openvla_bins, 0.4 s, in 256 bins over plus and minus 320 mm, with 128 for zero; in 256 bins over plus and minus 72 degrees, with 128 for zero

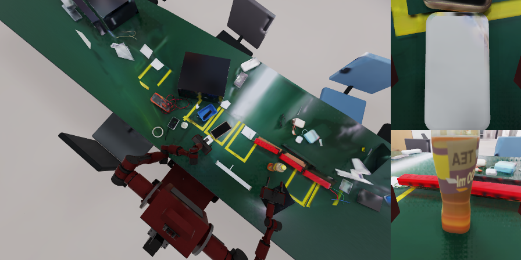R 584 374 1291, 31 -90 31, 95 31 -5, 92. L 87 94 1422, 35 -13 93, 67 73 -15, 92. Camera 1472, 0 -19 -98

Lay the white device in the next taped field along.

128 128 128 128 128 128 254 127 128 132 128 128 128 255
